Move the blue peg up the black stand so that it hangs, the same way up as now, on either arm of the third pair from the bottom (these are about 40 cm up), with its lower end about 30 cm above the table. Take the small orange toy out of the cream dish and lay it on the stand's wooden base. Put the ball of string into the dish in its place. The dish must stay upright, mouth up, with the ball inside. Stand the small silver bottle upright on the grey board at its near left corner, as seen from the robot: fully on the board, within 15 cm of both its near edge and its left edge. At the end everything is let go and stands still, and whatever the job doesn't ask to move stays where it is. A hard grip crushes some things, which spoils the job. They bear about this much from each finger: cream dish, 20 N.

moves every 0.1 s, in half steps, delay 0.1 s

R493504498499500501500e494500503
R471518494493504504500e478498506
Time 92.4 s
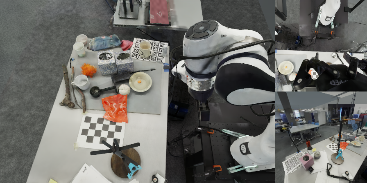C563 R559658310527595482497482402087e654584289

R438540488485508508500e453496510
R396568483478516512500e418496517
R361598486472524514500e386498522
R332626496469532517500e354506524
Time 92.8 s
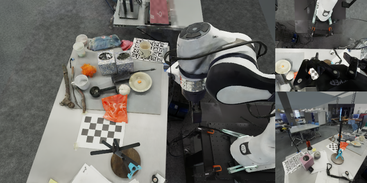C563 R551663308522594475493476403087e649584290

R312652513471540518500e329516522
R301674542476550519500e309532518
R302694579486560518500e297550514
R359642573494544511500e347544509
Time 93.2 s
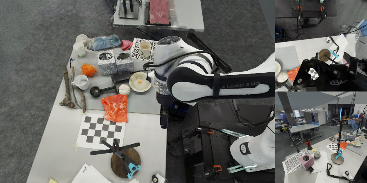C563 R526685308505591458475461412087e629586292

R372654602505548512500e347558498
R377664632516556512500e346574488
R387688680529568514500e337594480
R424646646526550508500e372578483
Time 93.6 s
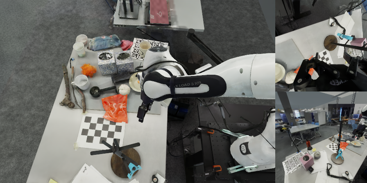C563 R507710323487591460453459422087e606594293

R450652672537548505500e371594476
R470642697548552505500e376606470
R489632733559556506500e376622464
R517618746568554503500e380636460
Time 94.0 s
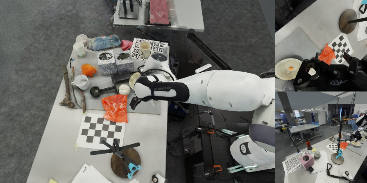C563 R501733349475595483432470433087e588606291

R534588738572548499500e392638458
R541556713571540498500e410632457
R538526676562530498500e430618461
R528504636552522498500e448596466
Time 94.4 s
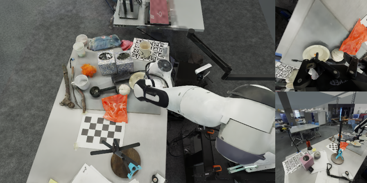C563 R509747383475595521416490447087e574622286

R515492594537514499500e466570477
R503490557524506500500e481544485
R494488529513502502500
R491488517508500503500
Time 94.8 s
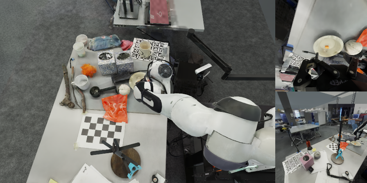C563 R513748396479590538412500452087e569632283

R492488512506500503500
R492490510
R494490508
R495494507
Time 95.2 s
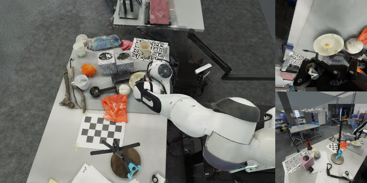C563 R512747397478589540412500453087e569633283

R498496504
hold
hold
hold
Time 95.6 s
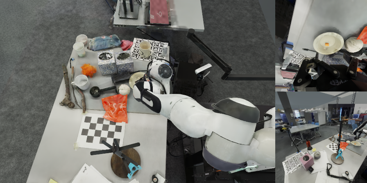C563 R512746398478589541412500452087e569633283

hold
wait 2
R494520508500500500460
R489540518500500500460
R483564529500500500460
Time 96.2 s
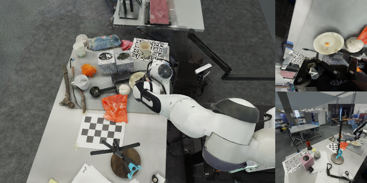C563 R511747398478588541412500452080e568635283

R477586540500500500465
R475596547500500500474
R473598551500500500483
R474584545499500501492
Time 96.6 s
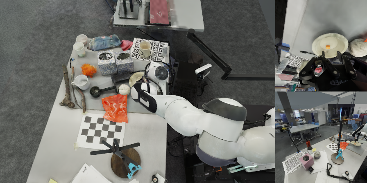C563 R510757402479589541412501452044e565643287

R474572540
R476552530
R476540521
R481528515
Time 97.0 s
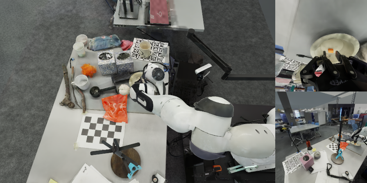C563 R508767407479589541413502451040e563652292

R484522509
R488518508498504504500
R491516505498504504500
R493514504497506503500
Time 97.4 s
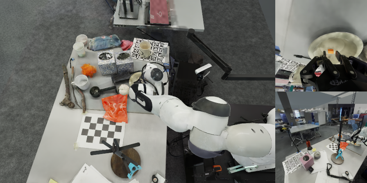C563 R506769408479588542413502450040e563655294

R494512503496506504500
R496510504496506504500
R497508503496506504500
R497508503496506504460
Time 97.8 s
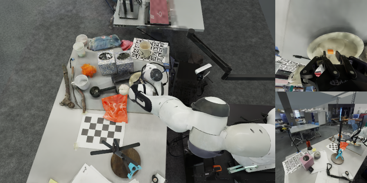C563 R506770409478588542413502451040e563656294

R499506501497504503460
R499504501499502501463
R500500500500500500472
R500500497500500500479
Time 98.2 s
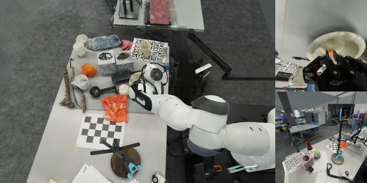C563 R505771409478588541412500452022e563657296

R500500497499500499479
R502500496499500499479
R502500496
R502500496
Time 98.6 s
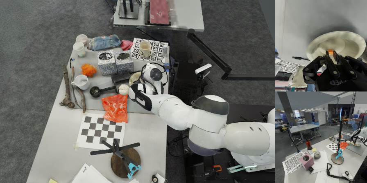C563 R505771409478588541412500453022e563656296

hold
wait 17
R505478493
R511456485
R515420460
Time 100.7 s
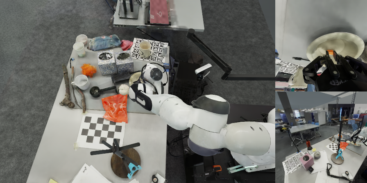C563 R506770408478589540412500453021e563655295

R517390439
R515390409501478501490
R512404384501456501490
R508430366501440504490
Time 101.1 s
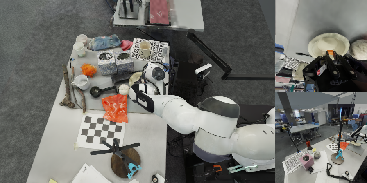C563 R506759400476589539414500448021e565644289

R506446360503432506490
R503456360505430506490
R501458361507428505490
R499462361507428505490
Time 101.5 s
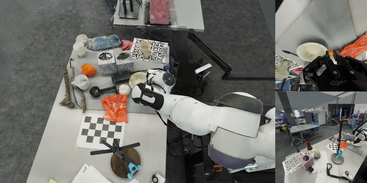C563 R505754378463589527437497423021e571628284

R497466360505428506490
R496468361505428506490
R496468364504428507490
R496468367505428509490
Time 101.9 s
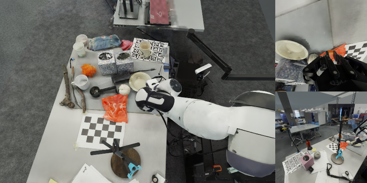C563 R503751354455588511471497404021e578617280

R495470369505430509490
R494476374505430509490
R492484375507430507490
R489496378507430507490
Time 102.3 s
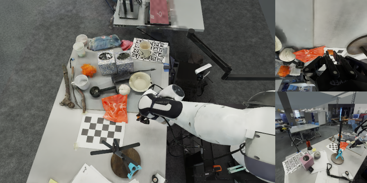C563 R501749331451587492509495400021e584611276

R486506380507430507490
R483518383507430507490
R482524387508430506490
R477534400508432506490
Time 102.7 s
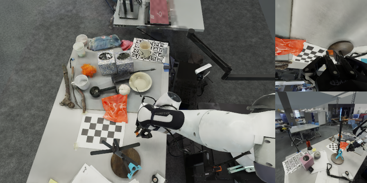C563 R500751307455585473545495411021e586609273

R468542411508434506490
R458556438508454506490
R453572459510472505490
R454580485511488503490
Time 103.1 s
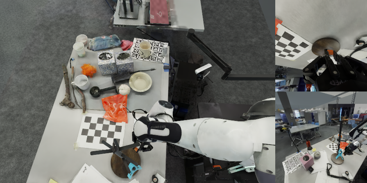C563 R499754288464584459571496429021e584611271

R455580500511496503490
R455568513510500505490
R456556523510504505490
R460544528510504505490
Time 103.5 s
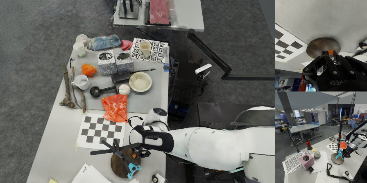C563 R496762282467584458574496433021e580617268

R463536531508504506490
R467530532507506505490
R470528532507506505490
R473524533507506505490
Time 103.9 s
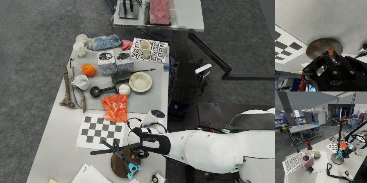C563 R495765281467585458575496434021e578620267

R474522531507506505490
R474520531507506505490
R476520533507506505490
R476520533507506505521
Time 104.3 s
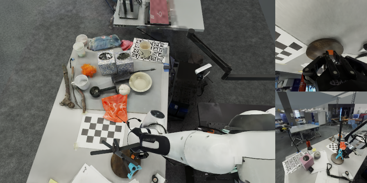C563 R495765281467584458575496434021e578621267

R476520533507506505521
R478520533508504503521
R484516528507502502513
R491508519507502502505
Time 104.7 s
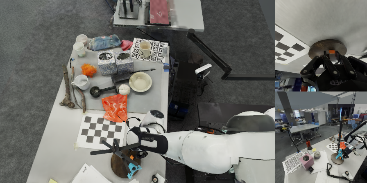C563 R492767284465584459573498432040e577623267

R495502510
hold
R503494497
R504494496
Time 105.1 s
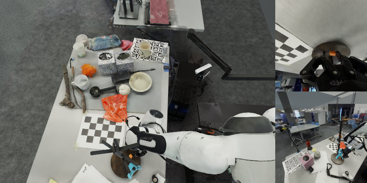C563 R491769286464585462573500432042e575625266

R504494496
R504494496
R504494496
R506496497
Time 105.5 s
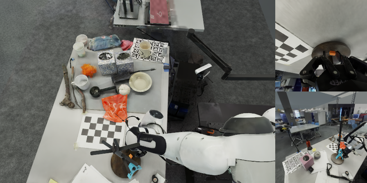C563 R491769286464585462573500432042e576624266

R504496499
R506496500
R506496500
R504496499
R503496497
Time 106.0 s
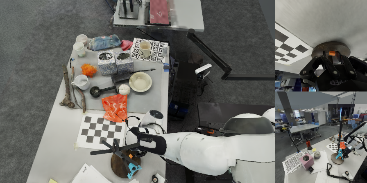C563 R491769286464585462573500432042e576624266

R502496496
R500496497
hold
hold
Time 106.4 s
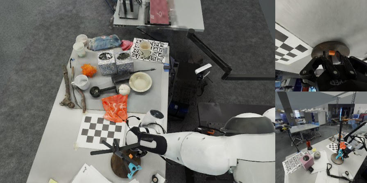C563 R491768286464585462573500432042e576624266

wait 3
R508484509
R516464518
R533426524
R548394527
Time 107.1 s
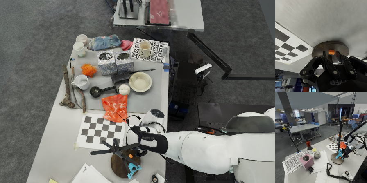C563 R492766287464585462573501431042e578621267

R561366502482506500508
R571350474462514502508
R571356447452516503505
R571366436449516503500
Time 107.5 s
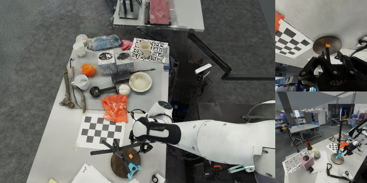C563 R498750289461582458570497429051e586609270

R561386437453512502500
R551402443459512502500
R538422455466510501500
R527436467472508501500
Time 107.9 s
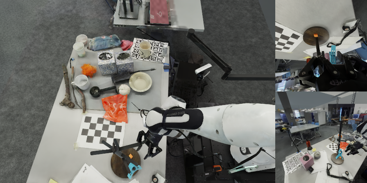C563 R506735280456572446565483426050e599598277

R515454481480506502500
R505468490487504501500
R499480499490504501500
R493486501492502500500
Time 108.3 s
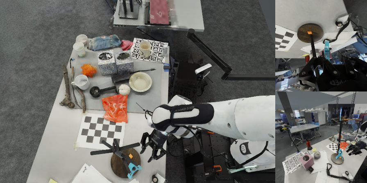C563 R510730277455567442564478426050e604594279

R491488502493502501500
R490488504494502500500
R491490505
R491492505
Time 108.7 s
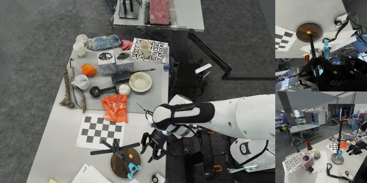C563 R510729276455566440563477426050e605594280

R491494502
R494498503
hold
hold
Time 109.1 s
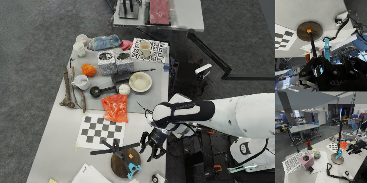C563 R509728277454565440562476426050e605594280

R501504499
R503504500
R501504499
R501504499
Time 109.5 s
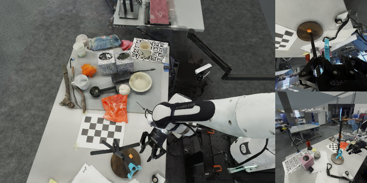C563 R509728277454565440563476426050e605594280

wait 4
R488520487
R479536473
R464556457499498501500
R452572447
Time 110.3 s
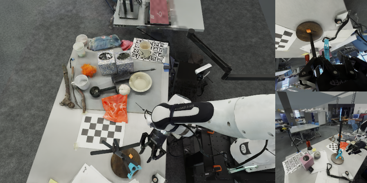C563 R508729275455565439563475426050e603595279

R451574452
R455572459
R462556473
R468542480
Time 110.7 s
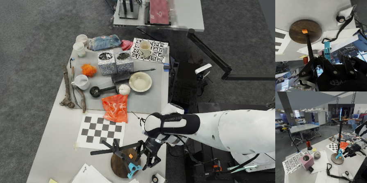C563 R503738268456565438563473427050e595601274

R475528487501498504500
R479518492
R483514493
R486512494
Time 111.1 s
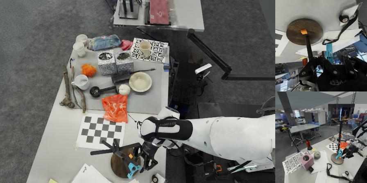C563 R501741266457566438564473428050e591604272

R489510494
R490510495
R492508497
R493506498
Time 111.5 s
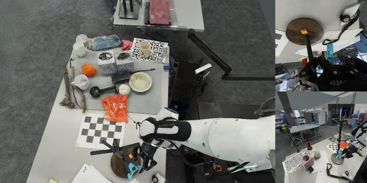C563 R500742265457566438564473428050e591605271

R493506498500502506460
R493506498500502506460
R496506498501500504460
R499506499501500504462
